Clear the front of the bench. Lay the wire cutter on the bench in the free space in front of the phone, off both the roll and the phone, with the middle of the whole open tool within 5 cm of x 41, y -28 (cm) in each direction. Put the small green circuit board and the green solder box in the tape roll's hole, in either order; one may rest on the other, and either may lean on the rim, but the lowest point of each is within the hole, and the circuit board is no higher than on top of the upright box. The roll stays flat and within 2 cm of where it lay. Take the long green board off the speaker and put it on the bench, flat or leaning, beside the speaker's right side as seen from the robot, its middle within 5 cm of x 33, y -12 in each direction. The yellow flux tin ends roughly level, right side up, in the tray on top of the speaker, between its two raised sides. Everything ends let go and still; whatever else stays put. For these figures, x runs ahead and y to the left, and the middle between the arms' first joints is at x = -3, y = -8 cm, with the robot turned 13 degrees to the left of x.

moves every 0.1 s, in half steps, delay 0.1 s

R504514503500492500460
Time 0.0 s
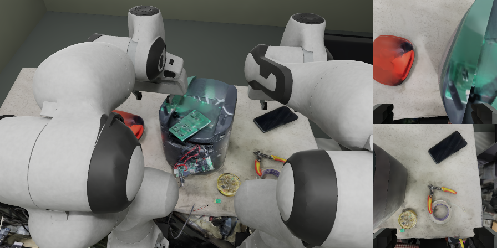C550 R568669404502600498599498488079e553582291 L475671416500600499599500484078e459582303

R508526503500484500460
R513550508498472500473
R517562510498464500494
R518566513498462500509
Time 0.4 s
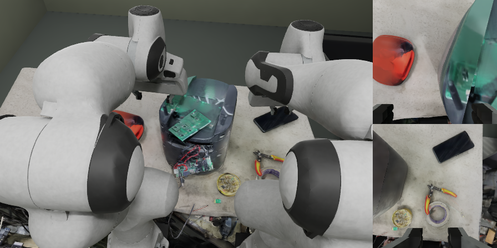C550 R570676404502600498600498504030e555581295 L475671416500600499599500484078e459582303

R519564511498464500500
R517562510498464498500
R517564510498462498500
R517566508498462500500
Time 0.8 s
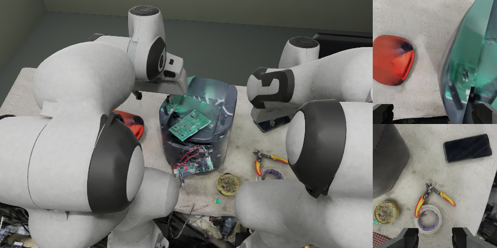C550 R573689406504600497595497531034e558578306 L475671416500600499599500484078e459582303

R517566508498462500500
R517564510500462500500
R515566510500462500500
R515566508498462500500
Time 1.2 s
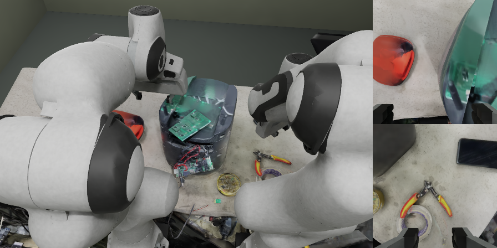C550 R576702408505600497582498557034e560576321 L475671416500600499599500484078e459582303

R515566506498462500500
R515564508498464500500
R515564508498464500500
R513560508498466498500
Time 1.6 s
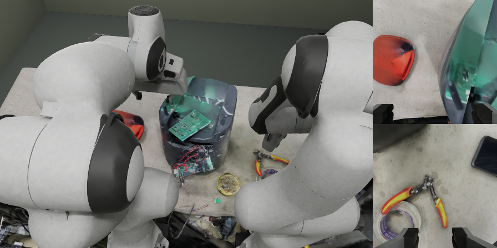C550 R579716409506600496563499578034e562577337 L475671416500600499599500484078e459582303

R511552506500470498500
R510540503500476500500
R508520503500488500500
R505516505500490500500
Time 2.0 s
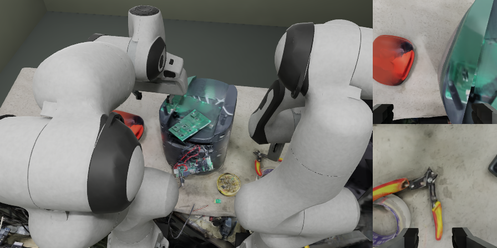C550 R581725409507600497547499588034e563581350 L475671416500600499599500484078e459582303

R503518505500488500500
R504524501498488500500
R506522503500490500500
R503514505500492500500
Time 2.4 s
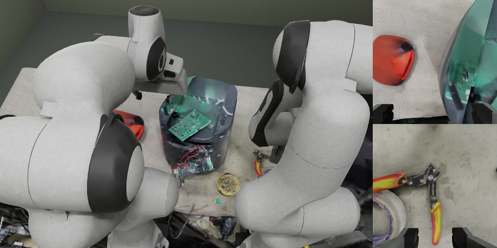C550 R582729409507600497540500592034e564582354 L475671416500600499599500484078e459582303

R504516503500492500500
R502516502500492500500
R501514504500492500500
R502508502
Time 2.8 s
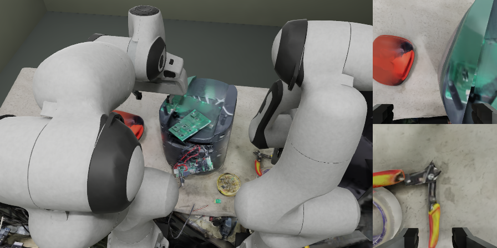C550 R582731410508600497535500594034e564584357 L475671416500600499599500484078e459582303

R502504502
hold
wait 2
R500510500
R500518500
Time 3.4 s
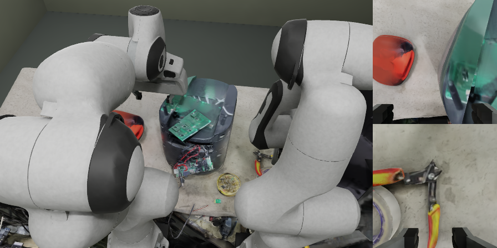C550 R583732410508600497533500594034e564585359 L475671416500600499599500484078e459582303

R500530500
R500532500
R500528500500502498500
R500518500
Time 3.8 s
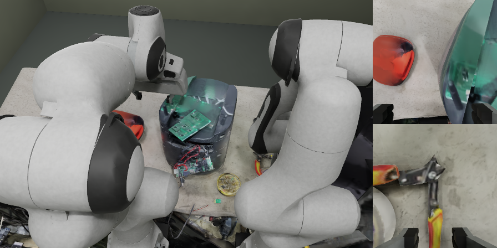C550 R583738409508600497533500594034e565588365 L475671416500600499599500484078e459582303

R500514502
R502514502
R502516502
R502516500
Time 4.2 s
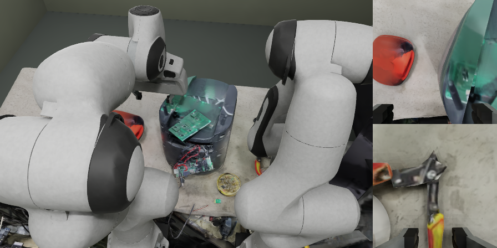C550 R583741409508600497534500594034e564590368 L475671416500600499599500484078e459582303

R500512500
R500508502
R500506502
R500504502500500500494
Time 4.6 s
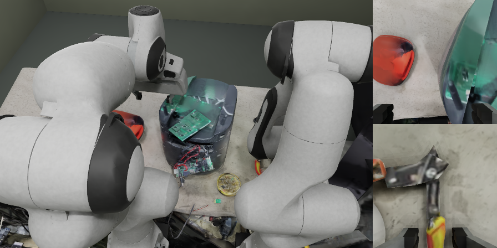C550 R583743409508600497534500594034e565592371 L475671416500600499599500484078e459582303

R500502500500500500494
R500500502500500500489
R500500502500500500489
R500500502500500500489
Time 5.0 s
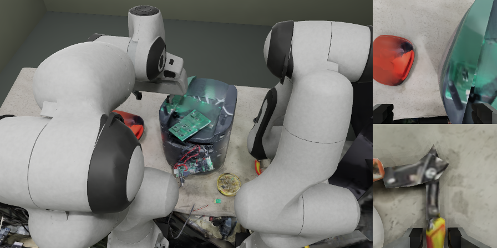C550 R583743410508600497534500594022e565592371 L475671416500600499599500484078e459582303

R500500500500500500490
R500500500500500500494
R500500500500500500494
R500500500500500500494
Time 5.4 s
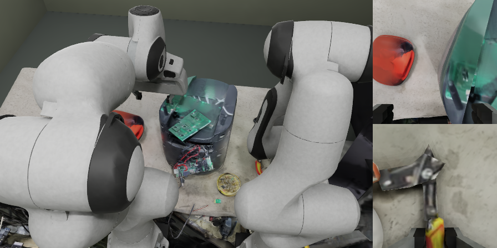C550 R583743410508600497534500594018e565592371 L475671416500600499599500484078e459582303

R500500500500500500504
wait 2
R506480503500494500500
R509458505500488500500
R534460515500484500500
R554478522500482502500
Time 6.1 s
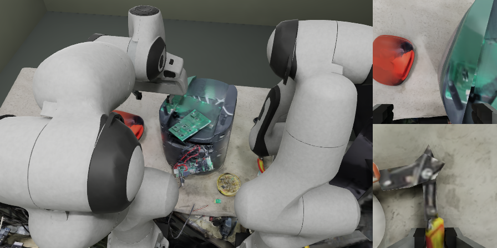C550 R584739411509600498528499596018e566590368 L475671416500600499599500484078e459582303

R567502527500482502500
R562502531500484500500
R530500518498490500500
R524500515498492500500
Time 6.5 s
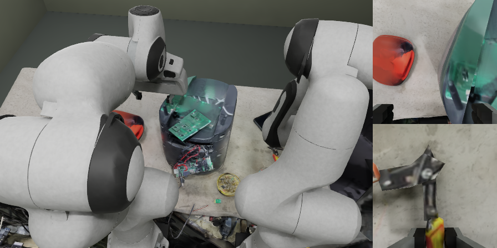C550 R597737416508600499517500599018e573590366 L475671416500600499599500484078e459582303

R530502516500490500500
R542502520500490500500
R527502512
R507510507
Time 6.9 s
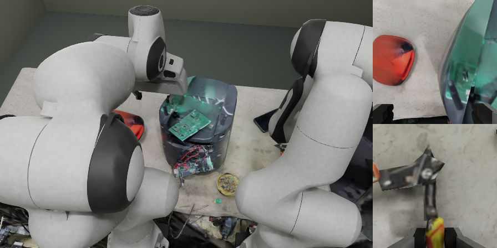C550 R603738419509600499511500599018e576592367 L475671416500600499599500484078e459582303

R503516505500498500500
R508520503
R509514505502496500500
R509510505
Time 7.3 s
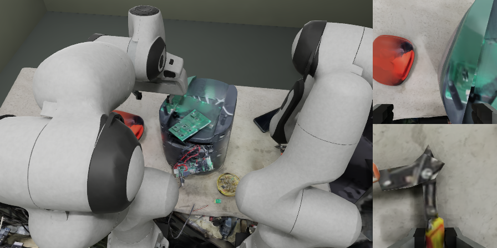C550 R604741420508600499510500600018e578594369 L475671416500600499599500484078e459582303

R507512505
R505514505
R504508503
R502504500
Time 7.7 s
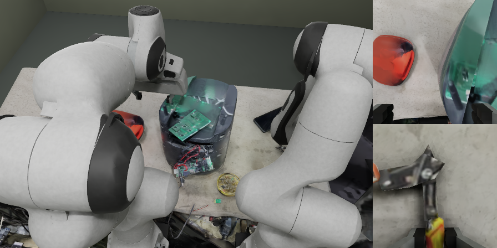C550 R606743421508600499509500600018e580596371 L475671416500600499599500484078e459582303

hold
R500502500500498500520
R500502502500498500520
R500500502500498500515
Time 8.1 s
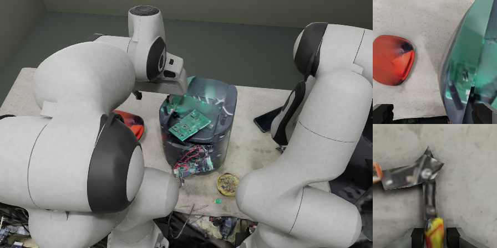C550 R606743421508600499508500600031e580596371 L475671416500600499599500484078e459582303

hold
hold
hold
hold
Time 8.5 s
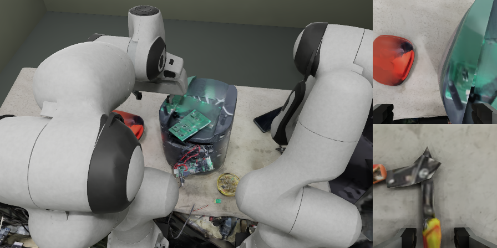C550 R606743421508600499508500600039e580595371 L475671416500600499599500484078e459582303

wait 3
R500476500 L496500499
R500452500 L494500499500496500500
R487432494500498500539 L488500498
R473432490500494500539 L486500498500494500500
R463436489500492500526 L484500498500492500500
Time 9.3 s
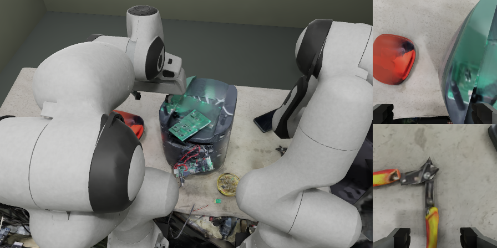C550 R604734421508600500506500600062e577590364 L474671416500600499599500486078e459582303

R477458493500494500505 L490500499
R473460490500492500500 L488500496500496500500
R463460487500490500500 L484500496500492500500
R450442485500488500500 L478500495500490502500
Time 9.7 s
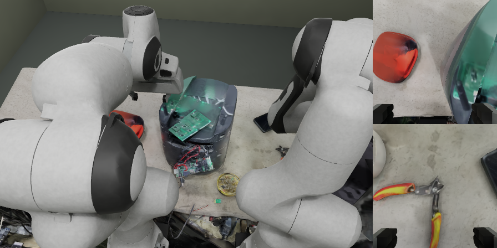C550 R598724419509600500500500600079e572584354 L472671415501600499600499491078e459582302

R465456489500492500500 L484500498
R467464489500492502500 L486500498500494500500
R463460489500488502500 L480500497500490500500
R449442487500488500500 L474500496500488500500
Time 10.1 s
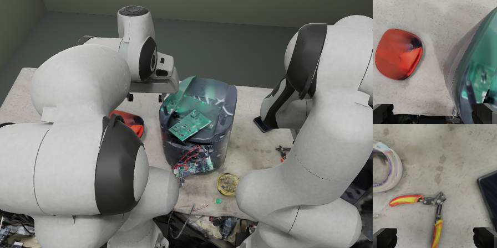C550 R591716417508600501492500600079e565579344 L469671415500600499600500497078e460583302

R463456489500492500500 L482500496500492500500
R469464490500492500500 L484500496500492500500
R465460489500490502500 L478500497500490502500
R449442487500488500500 L472500496500488502500
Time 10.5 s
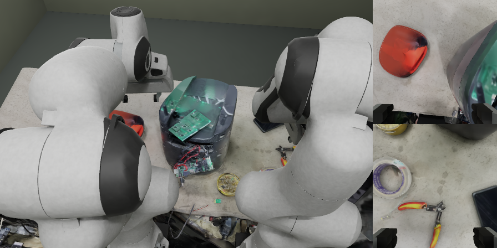C550 R583706415508600502484500599079e559577333 L465671415501600499600499504078e461583301

R461458489500492500500 L482500498500492500500
R469464490500492500500 L482500496500492500500
R463460489500490502500 L478500495500490500500
R447440487500486502500 L472500496500488500500
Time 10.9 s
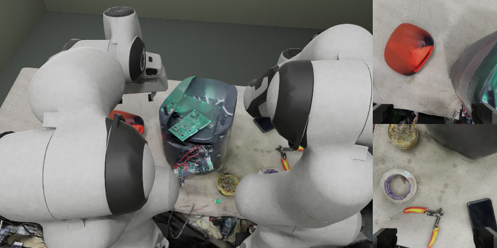C550 R575697413508600502477500597079e554576321 L461671414501600499599499511078e462583300

R463458487500492500500 L482500498500492500500
R469466490500492500500 L484500498500492502500
R463462489500490500500 L480500497500490502500
R445444486500486502500 L474500496500488500500
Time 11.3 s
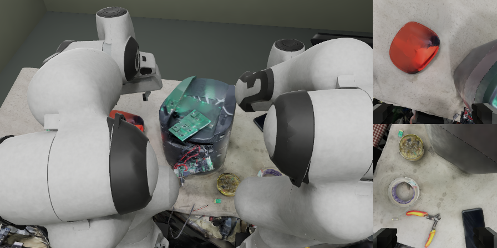C550 R567688411508600503469500595079e551577309 L457671414501600499598500518078e463583300

R461458489500492500500 L482500496500492500500
R463472491500492502500 L484500496500494500500
R453472489500488500500 L482500496500492502500
R443462488500488500500 L478500497500490500500
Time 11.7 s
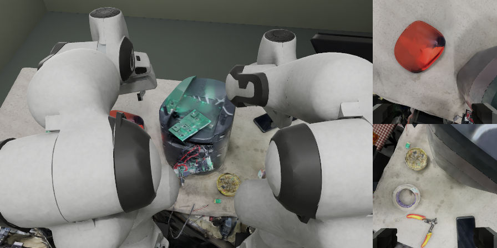C550 R558680409508600503461500592079e551579299 L453671413501600499597500525078e464584300

R441466486500488500500 L480500497500490500500
R441478488498488502500 L480500497500490500500
R431486488500486502500 L484500498500492500500
R429488488500488500500 L488500498
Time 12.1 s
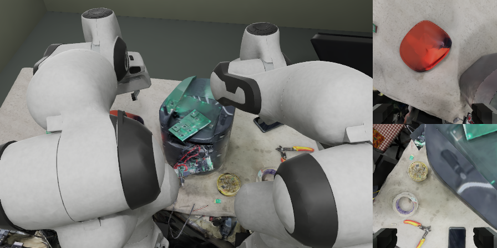C550 R546674407507600504452500588079e552581293 L449671413501600499595499532078e465584300

R431498488500488500500 L496500499
R429502488500488500500
R429506490500488502500
R428510492500488502500
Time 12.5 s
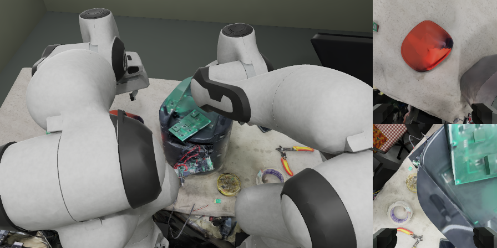C550 R531674404507600505444500583079e554582293 L448671413501600499595499533078e465584300

R430512494500488500500
R428512494500488500500
R434508493500490500500
R446506495500492502500
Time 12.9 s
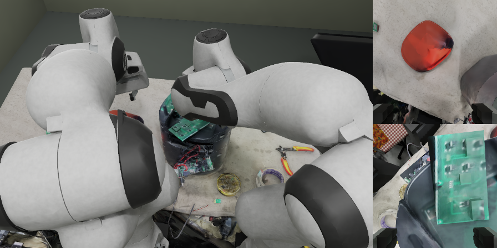C550 R517676403507600505436500577079e554580296 L448671413501600499595499533078e465584300

R458506496502494502500
R474504498
R478504497500498500500
R478502497500496500500
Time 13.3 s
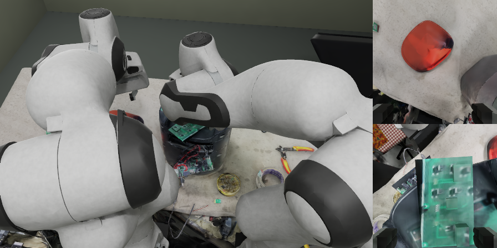C550 R510677402506600506433500574079e554579299 L448671413501600499595499533078e465584300

R474504496
R480502499500498500500
R484504500
R484502500500498500500
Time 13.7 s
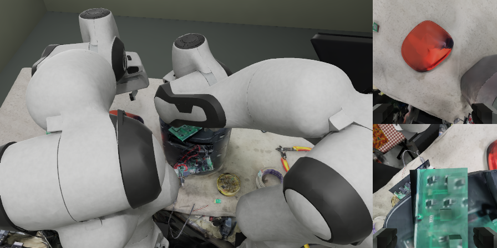C550 R506677401506600506431500572079e553579301 L448671413501600499595499533078e465584300

R484502498500496500500
R484502498
R490502501
R496502501
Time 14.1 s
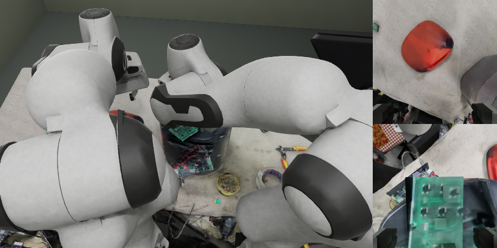C550 R503678401506600505430500571079e553578302 L448671413501600499595499533078e465584300

hold
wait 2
R500506500
R500514498502498500500
R500518498
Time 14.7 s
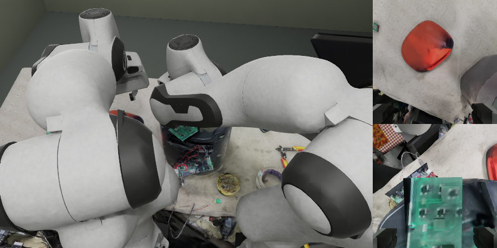C550 R503679401506600506430500571079e553578303 L448671413501600499595499533078e465584300

R498518498
R498514500
R500514500
R500510500
